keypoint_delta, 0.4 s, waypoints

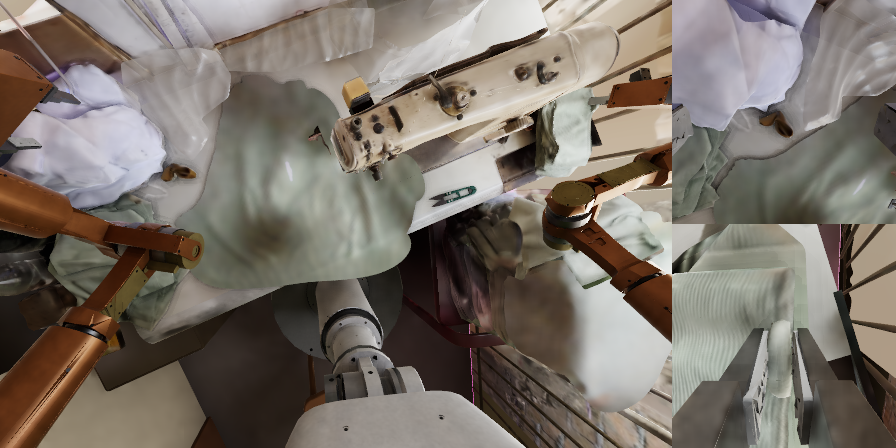R 654 593 262, -21 94 28, 98 20 8, 8. L -387 431 135, -3 97 25, 73 -15 66, 84. Camera 680, 8 100 -4, 100 -8 0

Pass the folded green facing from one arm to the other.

R497462479508498509491495509 L500500500
